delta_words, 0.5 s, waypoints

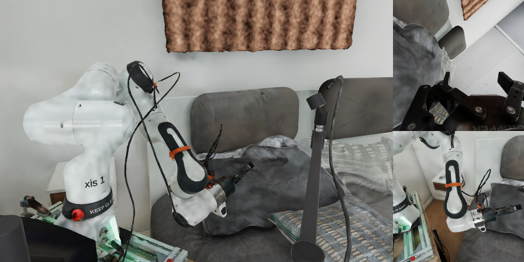R 194 497 978, 71 -17 68, 33 -77 -54, 88. Camera 830, 0 33 94, 100 0 0

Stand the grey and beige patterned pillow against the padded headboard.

R right 65 down 168 near 62 tipnear 29 cw 8 tipright 10
